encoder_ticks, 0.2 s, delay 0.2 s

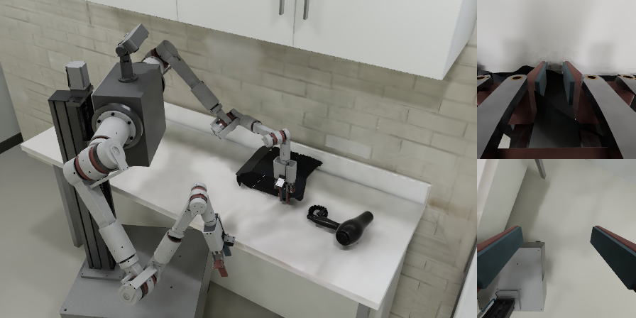R joints 123 -68 -83 -118 30 137 9, 387 -405 119, 24 2 -97, -1 -100 -2, 78. L joints -133 -102 145 -69 -25 104 58, 567 74 27, 5 6 -100, -91 42 -2, 19. Camera 539 -1497 1290, -9 82 -56, 99 10 0
3446,1280,1102,703,2386,3610,2150,78,536,889,3702,1263,1764,3230,2709,19

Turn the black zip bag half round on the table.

3448,1282,1104,705,2388,3610,2148,78,521,888,3718,1290,1741,3222,2703,0
